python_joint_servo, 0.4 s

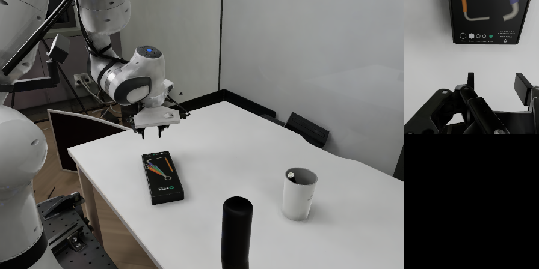R joints 17 29 19 -128 30 174 -63, 498 355 100, 15 34 -93, -91 41 0, 49. Camera -14 -527 630, 57 68 -47, 77 -64 0
arm.servo_j([0.304, 0.502, 0.324, -2.230, 0.527, 3.031, -1.101])
arm.gripper.move(0.049)

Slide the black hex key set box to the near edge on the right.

arm.servo_j([0.364, 0.620, 0.278, -2.112, 0.500, 3.039, -1.076])
arm.gripper.move(0.050)
